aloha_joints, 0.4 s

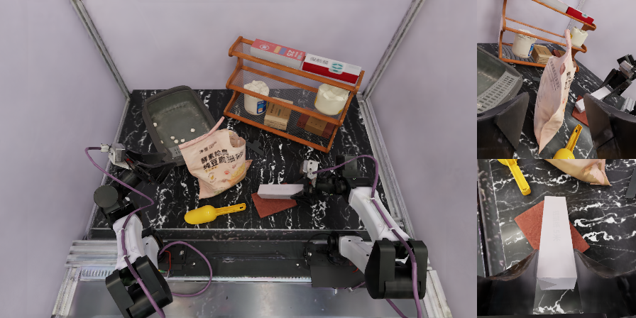R joints 0 59 30 -35 -62 -62, 195 -170 109, 21 88 -43, 97 -23 2, 41. L joints 30 42 13 60 70 -53, 229 246 264, 73 -66 18, -67 -63 41, 74. Camera -174 4 948, 51 2 -86, 1 -100 -2
[0.526, 0.740, 0.223, 1.042, 1.224, -0.932, 0.88, -0.004, 1.036, 0.532, -0.610, -1.073, -1.074, 0.48]

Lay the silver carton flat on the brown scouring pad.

[0.526, 0.740, 0.223, 1.042, 1.224, -0.932, 0.88, 0.036, 1.045, 0.530, -0.598, -1.151, -1.147, 0.00]
